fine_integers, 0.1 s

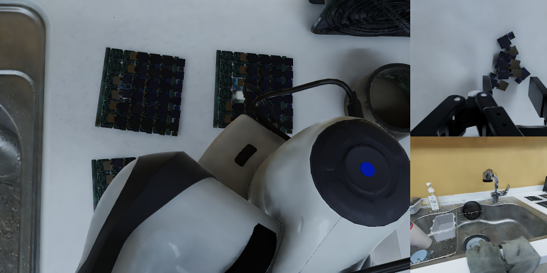R 505 -346 32, -1 0 -100, -100 -2 1, 41. Camera 453 -208 699, 23 -13 -97, -3 -99 12
50531,-34592,3187,22354,-22013,-69,4053

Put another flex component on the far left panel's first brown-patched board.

50236,-34555,2314,23211,-21100,-66,4029
